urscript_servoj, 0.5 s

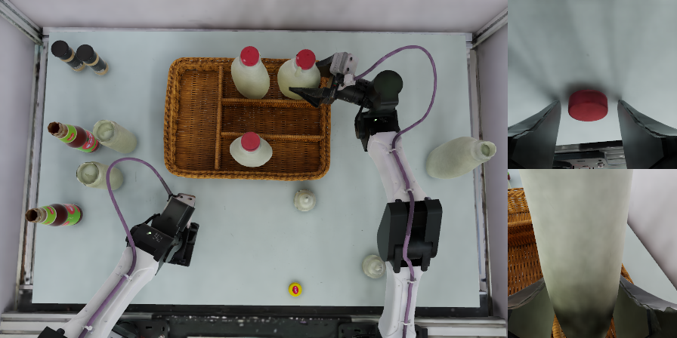R joints 5 150 115 36 -68 -1, 606 -95 125, 29 96 0, 96 -29 4, 45. L joints -26 96 52 -48 0 -15, 198 197 13, -2 0 -100, -20 -98 0, 54. Camera 302 1 1008, 11 0 -99, 1 -100 0
servoj([0.0924, 2.6182, 2.0029, 0.6215, -1.1837, -0.0204]) # right
rq_move(120) # right
servoj([-0.4583, 1.6686, 0.9106, -0.8461, -0.0028, -0.2595]) # left
rq_move(92) # left

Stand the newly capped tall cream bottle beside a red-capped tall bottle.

servoj([0.0927, 2.6564, 2.0094, 0.6311, -1.1751, -0.0134]) # right
rq_move(167) # right
servoj([-0.4582, 1.6686, 0.9106, -0.8461, -0.0044, -0.2566]) # left
rq_move(90) # left
